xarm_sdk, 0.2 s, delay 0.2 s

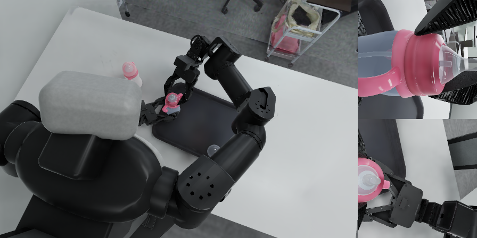R 336 -58 145, -66 25 -71, 35 94 0, 59. L 347 -69 46, 66 -69 -29, -72 -69 0, 58. Camera 30 -186 986, 27 9 -96, 32 -95 0
right.set_servo_cartesian([336.3, -57.6, 144.7, 179.9, -45.0, 159.7])
right.set_gripper_position(541)
left.set_servo_cartesian([347.0, -68.7, 46.0, 179.9, -73.0, -46.3])
left.set_gripper_position(533)

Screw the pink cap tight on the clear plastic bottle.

right.set_servo_cartesian([336.4, -57.5, 144.1, 180.1, -45.0, 145.0])
right.set_gripper_position(160)
left.set_servo_cartesian([347.3, -68.5, 46.3, 180.2, -73.0, -46.6])
left.set_gripper_position(166)
